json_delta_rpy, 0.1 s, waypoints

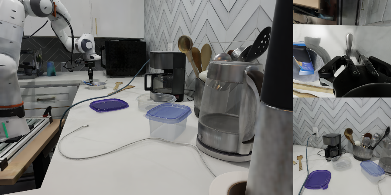R 300 500 17, 0 0 -100, -16 99 0, 27. Camera 564 -936 272, 10 96 -26, 99 -11 1

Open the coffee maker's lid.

{"arm": {"position": {"x": 0.0, "y": -0.5, "z": 18.5}, "rotation": {"roll": -0.2, "pitch": 0.2, "yaw": -0.1}, "grip": 0.30}}
